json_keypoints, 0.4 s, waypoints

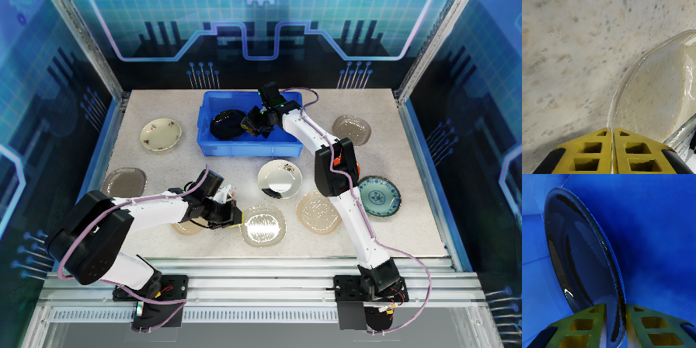R 541 55 48, 31 62 -72, -30 -65 -69, 14. L 190 65 23, 0 -64 -77, 1 -77 64, 3. Camera -113 0 846, 50 0 -87, 0 -100 0
{"right": {"points": [503.7, -19.5, 134.8, 546.4, 66.0, 60.2, 536.0, 43.7, 36.5]}, "left": {"points": [189.6, 141.8, 115.2, 189.6, 56.4, 30.2, 189.4, 73.8, 15.7]}}

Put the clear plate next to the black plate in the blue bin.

{"right": {"points": [484.3, -51.4, 229.2, 528.8, 37.6, 160.1, 520.3, 16.4, 135.4]}, "left": {"points": [205.5, 145.6, 192.8, 207.6, 58.6, 109.6, 206.6, 73.6, 96.3]}}
